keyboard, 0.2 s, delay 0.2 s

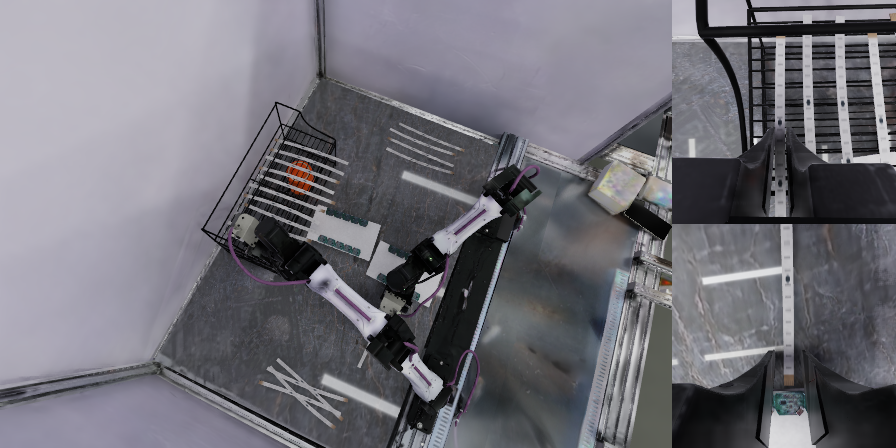R 178 1122 118, -31 78 -55, -87 1 50, 24. L -204 965 245, -69 64 33, 43 0 90, 8. Camera 1142, 1 95 31, 100 -1 0

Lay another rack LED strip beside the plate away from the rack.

R> a1 r17 w16 e3 L> d2 r6 s1 j1 x8
